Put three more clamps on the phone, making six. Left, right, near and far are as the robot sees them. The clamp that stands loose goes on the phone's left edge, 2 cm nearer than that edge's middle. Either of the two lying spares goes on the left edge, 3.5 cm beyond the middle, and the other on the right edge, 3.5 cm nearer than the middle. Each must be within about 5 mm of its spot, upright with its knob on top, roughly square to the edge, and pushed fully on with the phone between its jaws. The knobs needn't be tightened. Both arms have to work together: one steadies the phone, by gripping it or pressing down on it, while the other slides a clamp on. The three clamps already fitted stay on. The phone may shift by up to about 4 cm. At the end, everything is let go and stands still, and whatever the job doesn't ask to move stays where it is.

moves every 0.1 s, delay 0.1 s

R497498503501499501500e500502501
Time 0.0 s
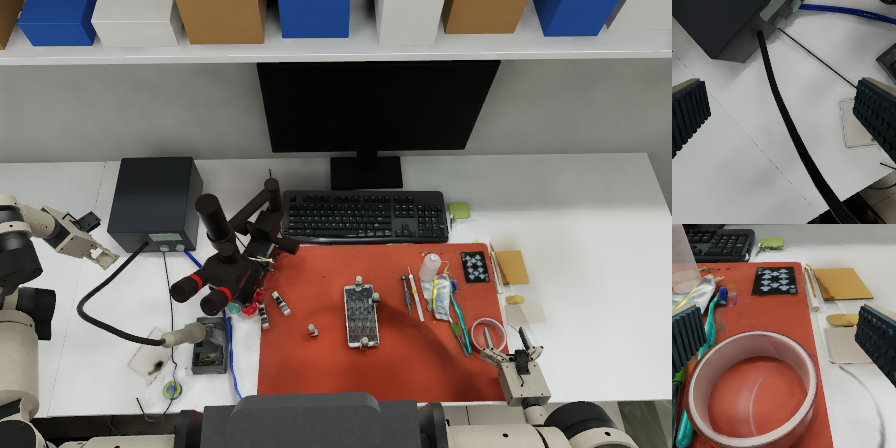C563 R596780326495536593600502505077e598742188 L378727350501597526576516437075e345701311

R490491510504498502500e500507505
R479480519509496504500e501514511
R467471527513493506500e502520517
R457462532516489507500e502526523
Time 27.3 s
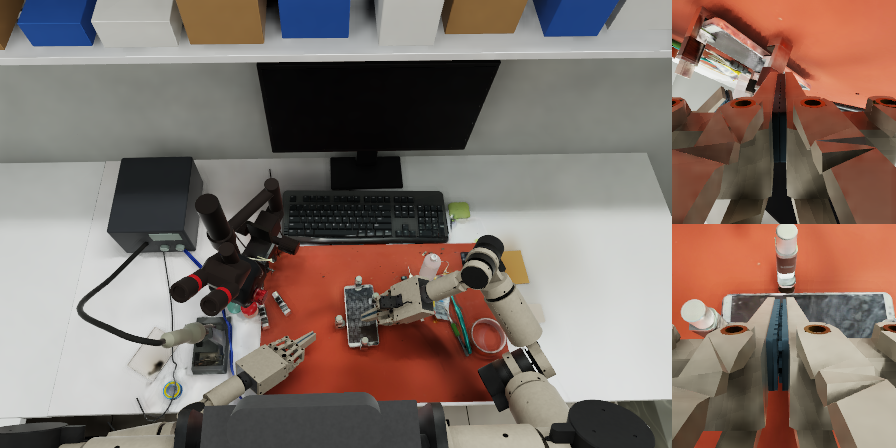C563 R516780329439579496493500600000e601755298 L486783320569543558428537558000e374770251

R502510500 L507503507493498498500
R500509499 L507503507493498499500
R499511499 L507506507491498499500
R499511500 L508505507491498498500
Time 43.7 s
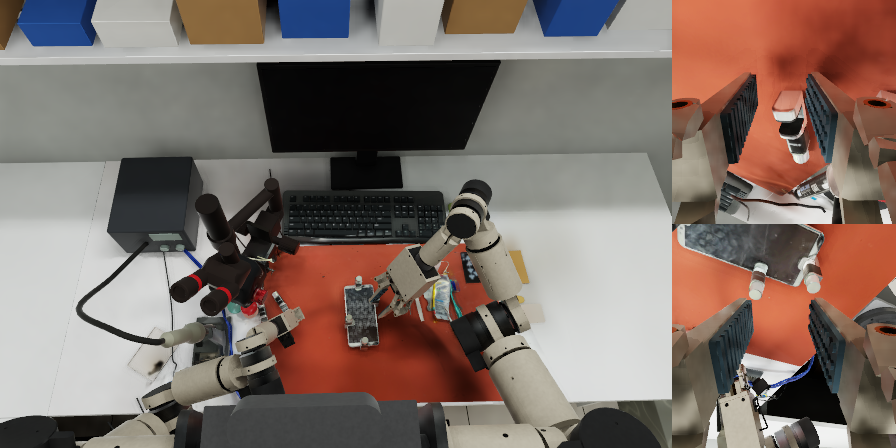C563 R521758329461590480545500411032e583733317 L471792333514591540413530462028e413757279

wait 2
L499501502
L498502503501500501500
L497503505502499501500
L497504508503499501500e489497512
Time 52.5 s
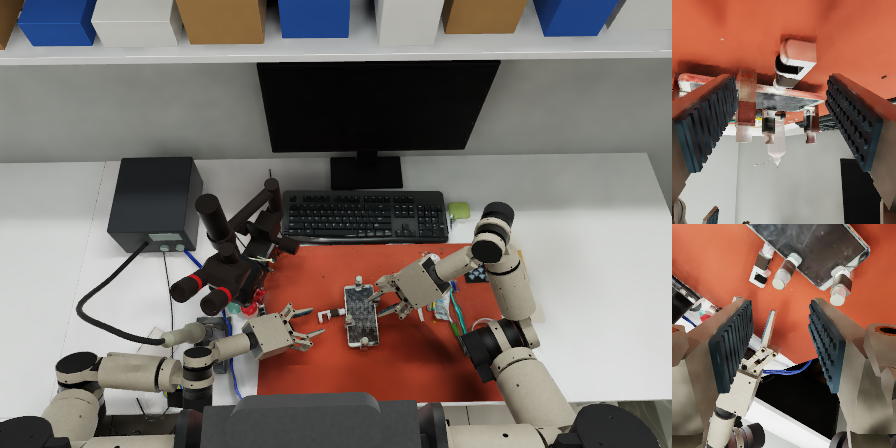C563 R520759330445583494560534428032e591743311 L487788329570560539451500587051e368752291

R499501501506496504500 L501506501
R499501501505496504500 L501505501
R500501500503497503500 L500503500
R500501500506495505500e501511491 L501502500
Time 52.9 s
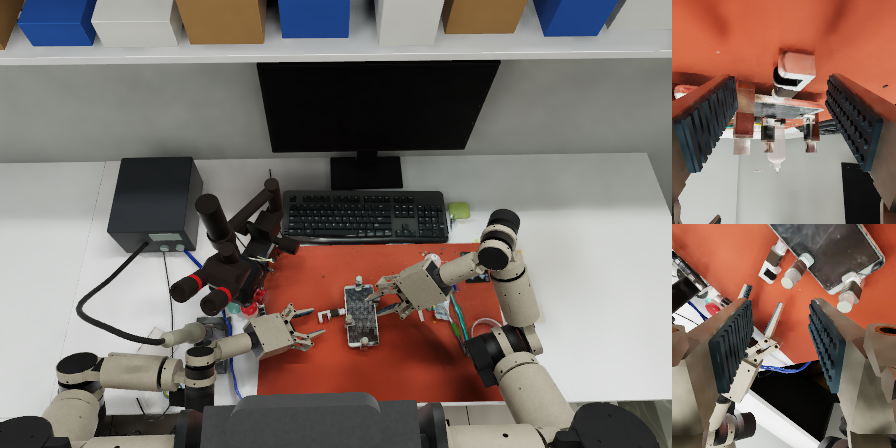C563 R519759330440580496562543435032e593747308 L488790330570560539451500587051e369753291

R499501501510492507500e504515486 L501503501
R499501500506495505500 L501503500
R499501500507495505500
R498501501511491508500
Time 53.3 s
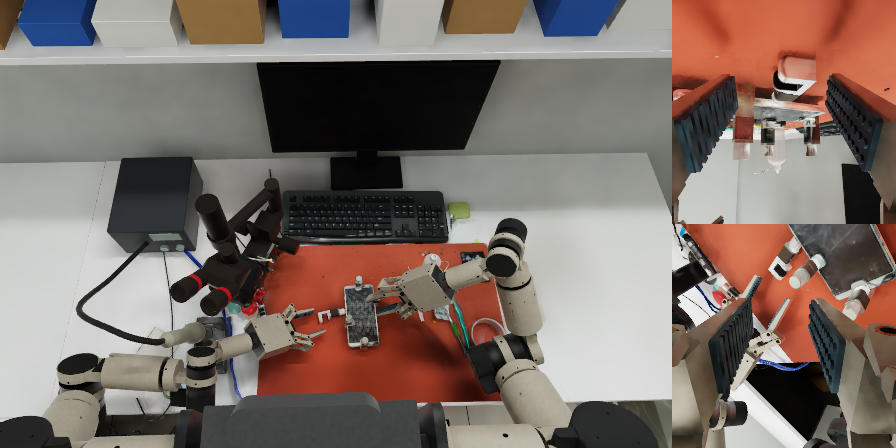C563 R519760331434575499563555446032e595751304 L488791330570560539451500587051e369753290

R499502501511490509500
R499502501511491509500
R499502501511491509500
R499502501511491509500
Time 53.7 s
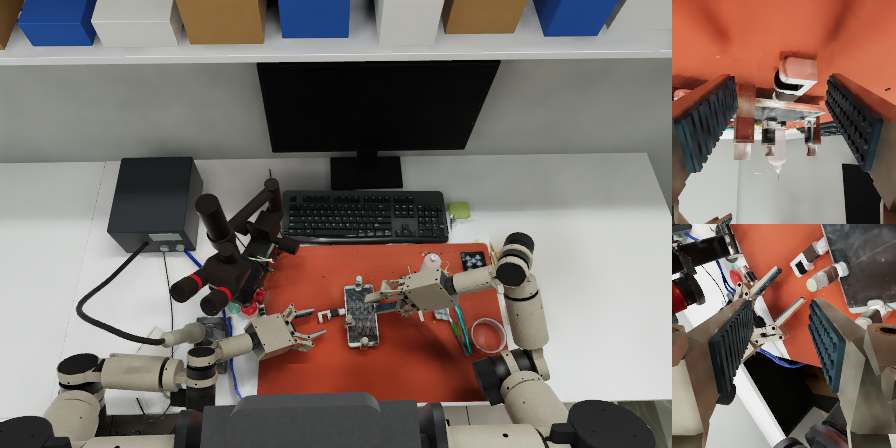C563 R518760331424565501561572467032e599757297 L488791330570560539452500588051e369753290

R500502500506495505500
R500502500506495505500
R499501501510492508500
R500501500506495505500
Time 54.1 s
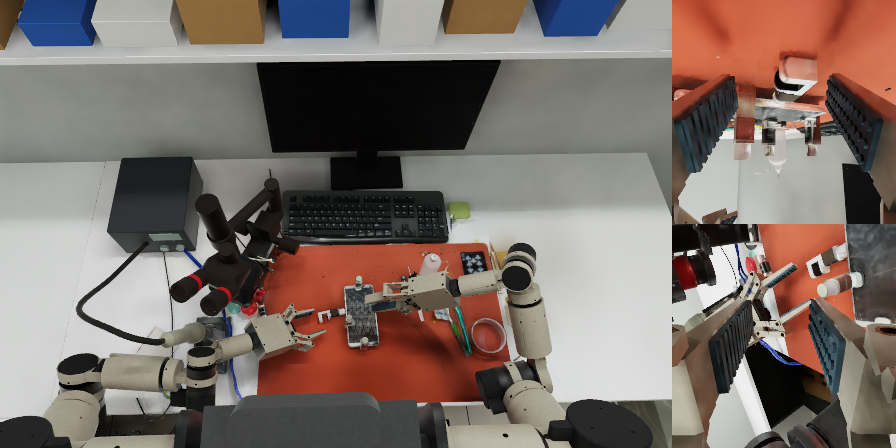C563 R517760332417556500555582483032e601761292 L488791330570560539452500588051e369753290

R499501500506495504500
R498501501510492507500
R500502501506495505500
R500501501506495506500
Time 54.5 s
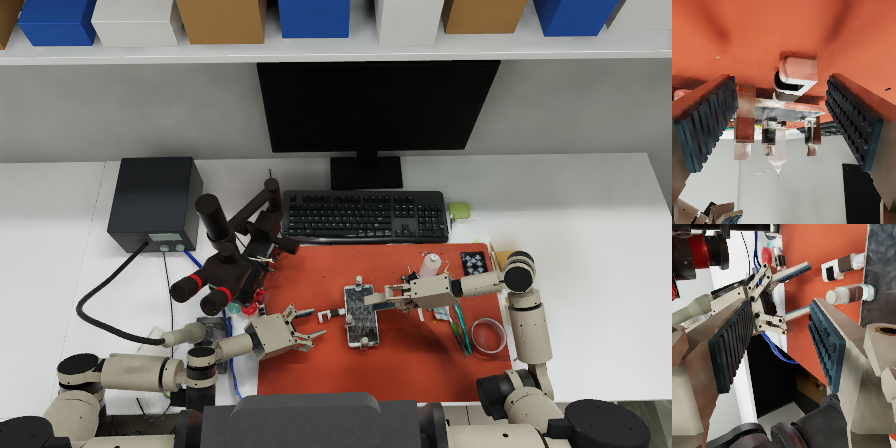C563 R517761332412548498548588498032e602763288 L488791330570560539452500588051e369753290

R499501501510491508500
R499501500507494505500
R499501500506496504500
R499501500507494506500
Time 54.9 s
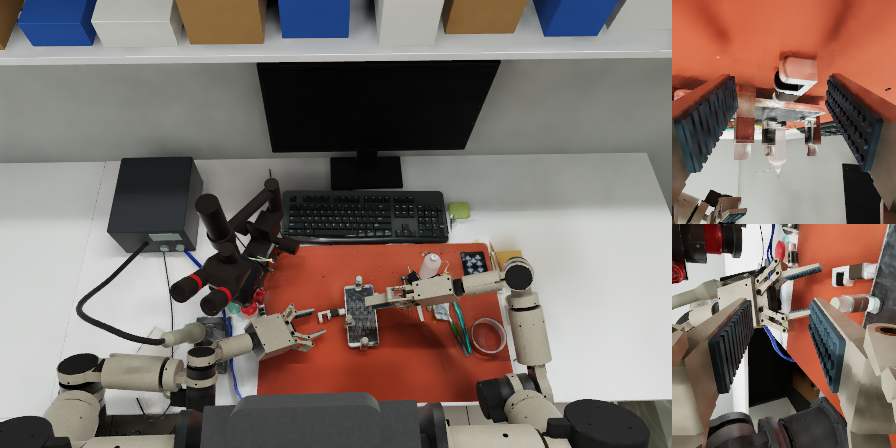C563 R517761332409541495540591512032e602764286 L488791330570560539452500588051e369753290

R499501500505495505500 Le501504496
R499500500504497503500 Le501504496
hold
hold
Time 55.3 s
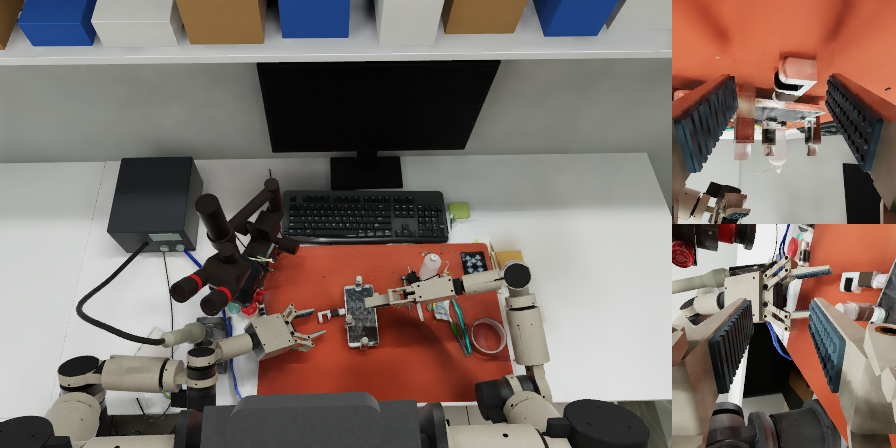C563 R516761332407536492533592521032e601765285 L488791330570560539452500588051e369754289

hold
hold
hold
hold
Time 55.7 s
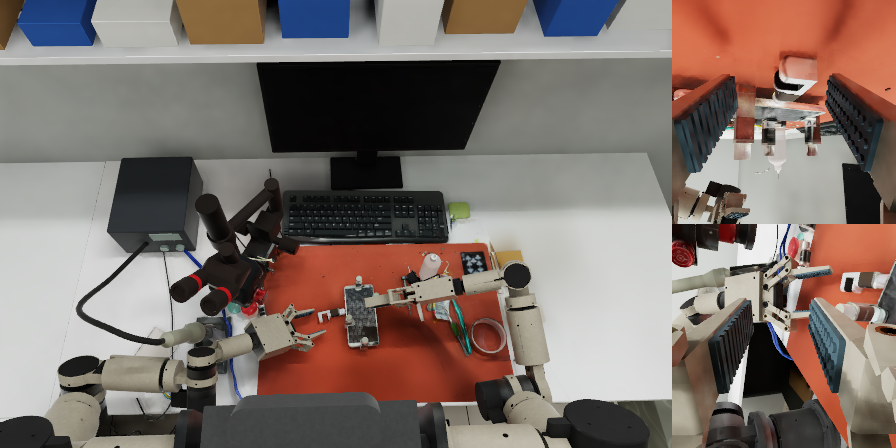C563 R516761332407536492533592521032e601765285 L488791330570560539452500588051e369754289

hold
L501500501
L501501501
L503502502500501500506
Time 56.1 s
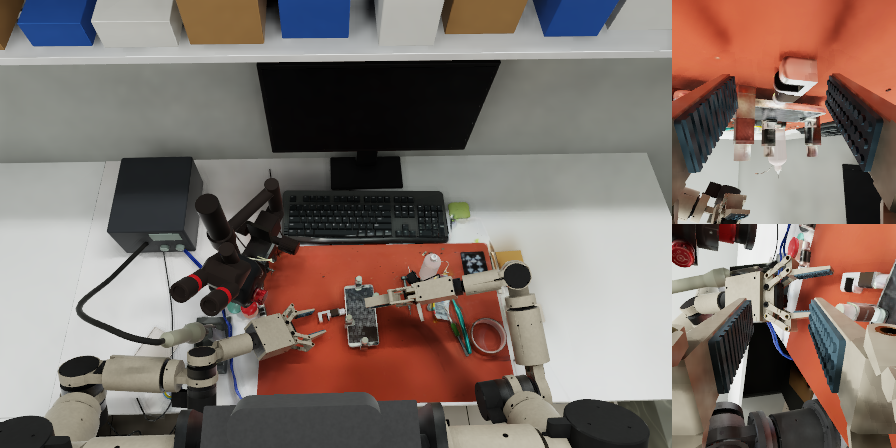C563 R516761332407535492533592521032e601765285 L488791330570560539452500588051e370754290

L505504503500501500506
L506505503500500500505
L507505503
L504503502
